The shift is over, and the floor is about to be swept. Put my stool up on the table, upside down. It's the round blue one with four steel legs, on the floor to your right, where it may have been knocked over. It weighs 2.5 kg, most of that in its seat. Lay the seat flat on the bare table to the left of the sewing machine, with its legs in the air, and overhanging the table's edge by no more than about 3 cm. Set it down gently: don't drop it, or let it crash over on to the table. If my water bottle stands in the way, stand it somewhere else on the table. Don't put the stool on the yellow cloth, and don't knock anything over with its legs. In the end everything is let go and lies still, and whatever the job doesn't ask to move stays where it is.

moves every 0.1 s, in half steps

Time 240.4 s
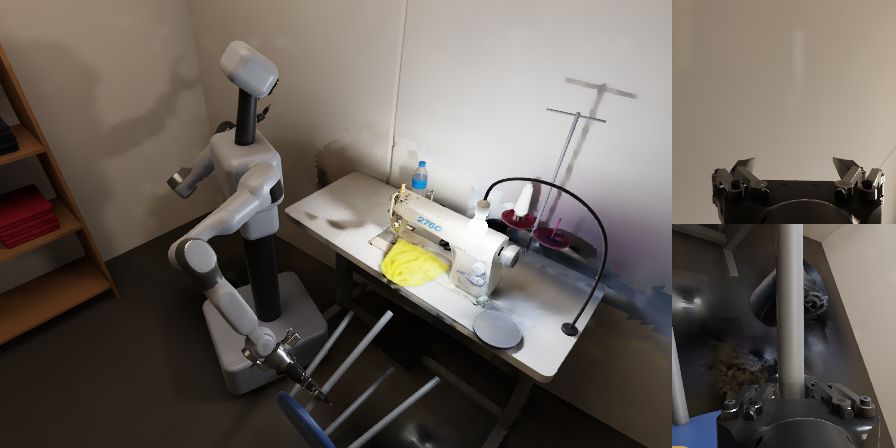C538 R495815421570564469531433433024e396692465 L414685742566435538464428440087e332741631

R493474486500498500490
R495474487
R493474486
R493472486500500500490
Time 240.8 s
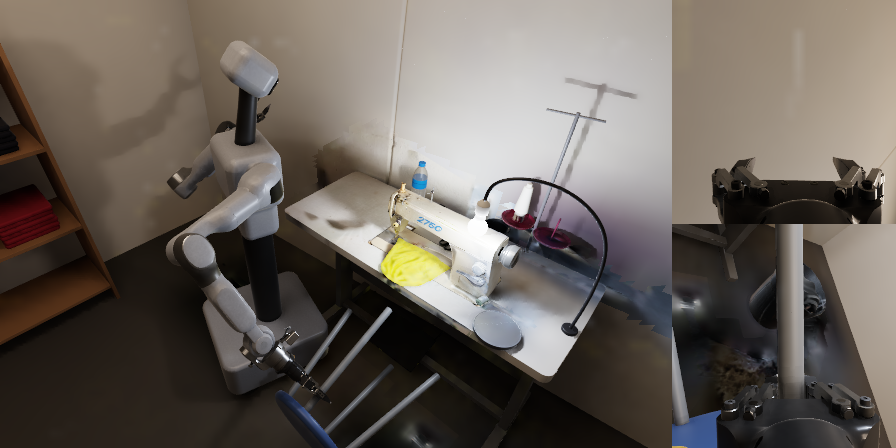C538 R495811420571564470533433434024e396688464 L414685742566435538464428440087e332741631

R491472486
R491474486500498500490
R491474484
R489474483e486486509
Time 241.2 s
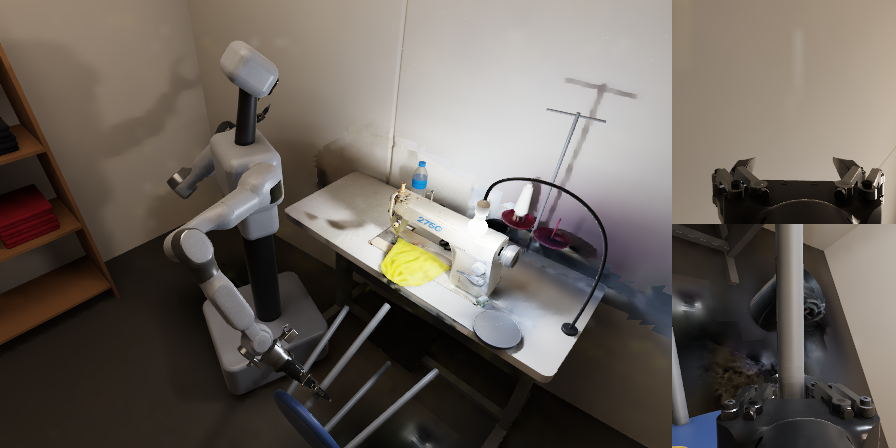C538 R495806420571564472535433434024e395684464 L414685742566435538464428440087e332741631

R491472484500500498490e484486509
R491470484
R489472483
R488474481500500500490
